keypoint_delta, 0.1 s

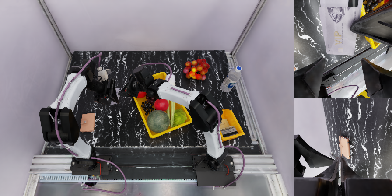R -146 808 506, -75 56 34, 57 82 -7, 2. L -190 802 451, 51 85 12, 86 -50 -13, 68. Camera 963, -1 86 50, 100 1 0

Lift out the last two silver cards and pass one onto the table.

R500500500503504500497496500 L496511506510488499507500499
